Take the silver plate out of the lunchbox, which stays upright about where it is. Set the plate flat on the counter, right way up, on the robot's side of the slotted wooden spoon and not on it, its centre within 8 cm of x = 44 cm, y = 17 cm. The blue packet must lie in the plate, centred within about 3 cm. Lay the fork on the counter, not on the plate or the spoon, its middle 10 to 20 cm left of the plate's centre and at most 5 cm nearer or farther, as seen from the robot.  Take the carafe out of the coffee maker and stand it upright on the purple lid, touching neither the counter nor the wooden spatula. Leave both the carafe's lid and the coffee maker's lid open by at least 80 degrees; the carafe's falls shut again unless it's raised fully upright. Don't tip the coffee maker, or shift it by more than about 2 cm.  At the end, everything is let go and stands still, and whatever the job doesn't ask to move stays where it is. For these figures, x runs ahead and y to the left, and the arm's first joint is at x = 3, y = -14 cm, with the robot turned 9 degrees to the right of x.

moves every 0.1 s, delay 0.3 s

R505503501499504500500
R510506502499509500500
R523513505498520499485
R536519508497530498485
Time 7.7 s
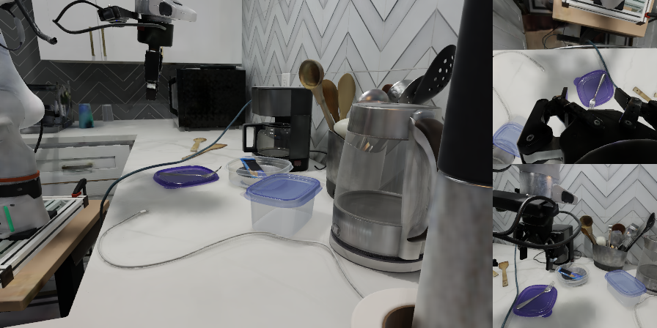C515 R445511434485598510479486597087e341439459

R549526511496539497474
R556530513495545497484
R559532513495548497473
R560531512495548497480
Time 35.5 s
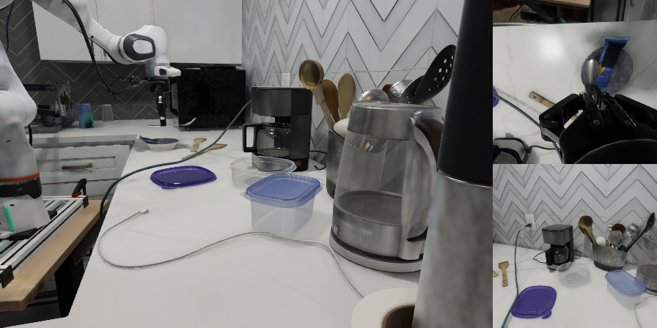C515 R419542554504600499478502598012e334439475

R461528583500499503490
R468536574501500503490
R475542565502501503490
R487546548502502503490
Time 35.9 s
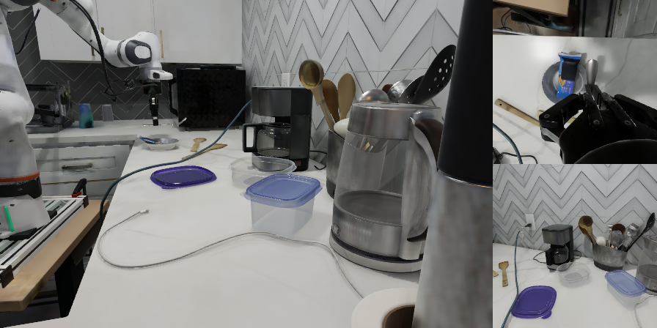C515 R405545577503600499473502596012e343441481

R495546534502503502490
R500537522502504502490
R502527516503504501490
R503514512503503500490
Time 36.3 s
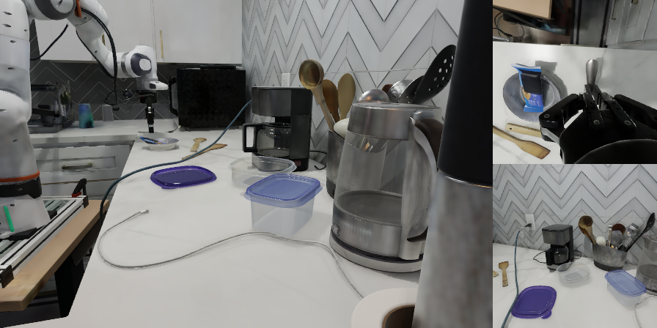C515 R396557592501600498470503596012e355445489

R503505510502503499490
R503501509502503499515
R502500509502503499515
R502501508502503499515
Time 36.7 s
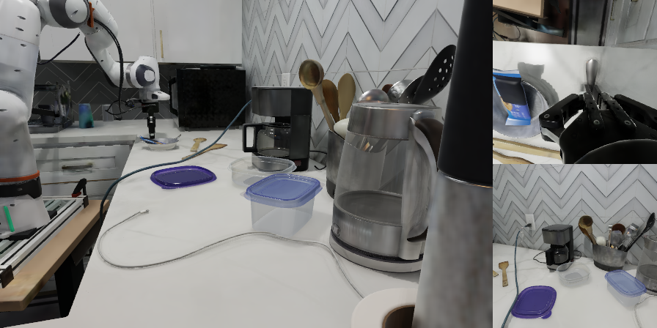C515 R396565594499600498471502596012e361448493

R502501507502503499506
R502502506
R501502505
R501501503
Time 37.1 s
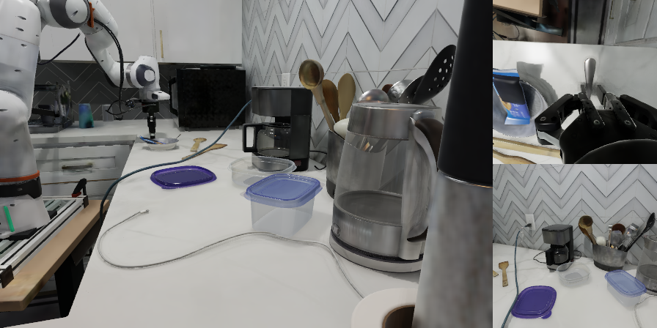C515 R396565595500600499472501596027e361448493

hold
hold
hold
hold
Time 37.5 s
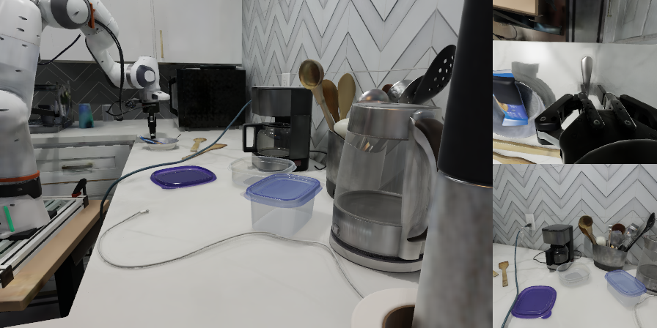C515 R396565596500600500474500596027e362449493

hold
R499492499
R499483499
R501463497
R502445492
R513436475499499497500
R523434459500499495500
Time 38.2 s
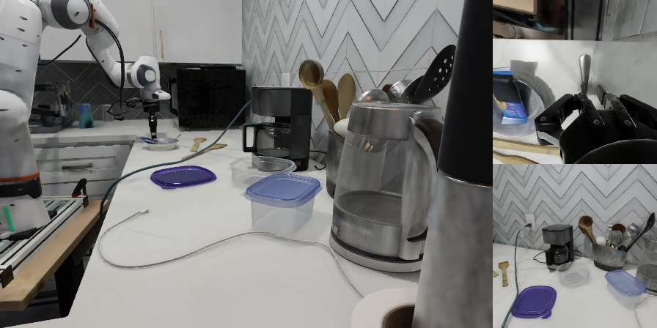C515 R397564597501600501474499597027e361448493

R538443439501499491493
R548452424501499489493
R552460414501499488493
R553464413502498487500
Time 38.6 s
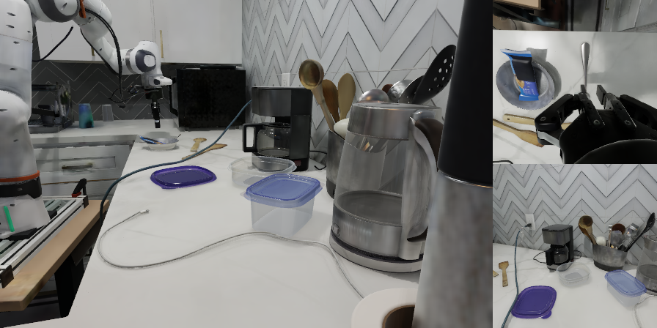C515 R404548595506600503475498597026e355445488

R553466415503498486494
R552467417504498486500
R551467419504498486494
R550467421504498486500
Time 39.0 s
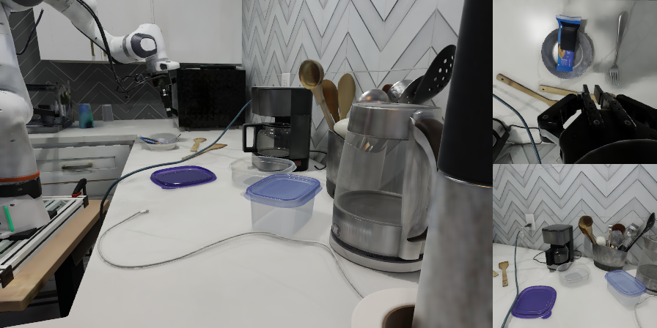C515 R423534575519598505475500597017e342440479

R550468422504498486495
R550468424504498486500
R549470426504498486495
R548472428504498487500
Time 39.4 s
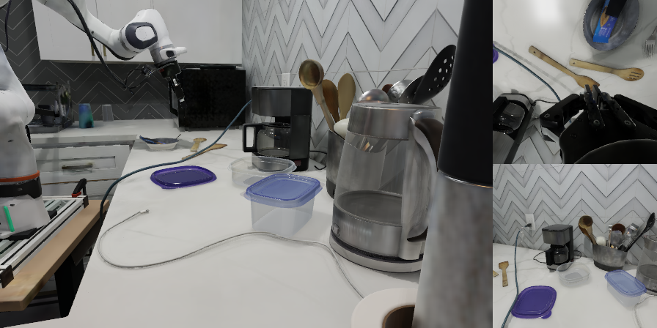C515 R443523553534594508475501597010e332439472

R545475432504498487493
R543478435503498488500
R544480432503498487500
R547481429504498486500
